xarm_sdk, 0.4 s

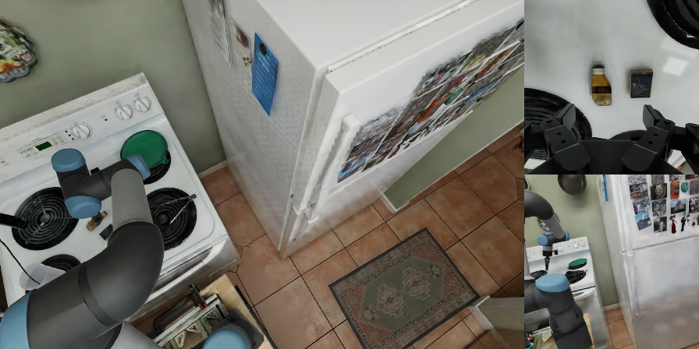R -40 647 98, -34 1 -94, -6 -100 1, 77. Camera 152 13 1058, 30 28 -91, 67 -74 0
arm.set_servo_cartesian([-39.7, 646.6, 97.7, 179.4, 19.8, -3.5])
arm.set_gripper_position(768)

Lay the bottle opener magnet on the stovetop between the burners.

arm.set_servo_cartesian([-26.8, 642.1, 122.1, 180.1, 20.1, -2.7])
arm.set_gripper_position(850)
